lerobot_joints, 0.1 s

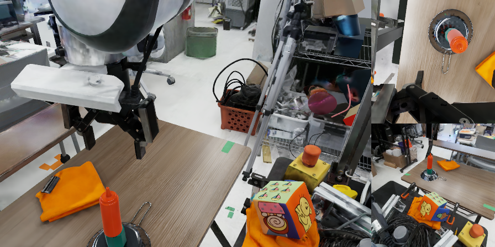R joints 43 8 -29 -126 5 132 85, 530 137 248, 0 -1 -100, 96 28 -1, 88. Camera 225 402 563, 44 -71 -55, -85 -53 0
{"j1.pos": 43.1, "j2.pos": 8.3, "j3.pos": -29.1, "j4.pos": -125.5, "j5.pos": 4.8, "j6.pos": 132.5, "j7.pos": 84.6, "grip.pos": 100}

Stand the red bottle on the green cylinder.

{"done": true}
